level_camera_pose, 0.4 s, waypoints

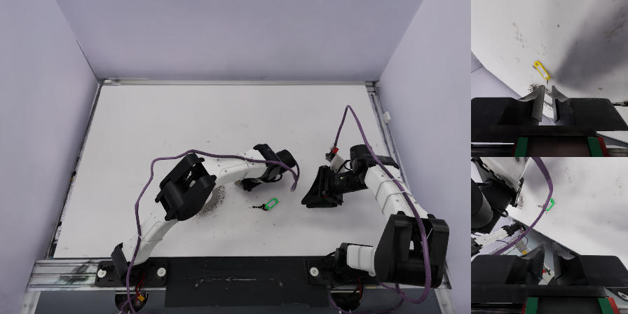R 215 837 354, -66 74 14, 72 68 -14, 15. L 9 918 470, -27 86 44, 44 51 -74, 15. Camera 946, 0 86 52, 100 0 0
R554709339434574514572568486015 L502730367473586544544551426015

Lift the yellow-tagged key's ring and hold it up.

R554709339435574514573567485015 L502731368473586544544551427014
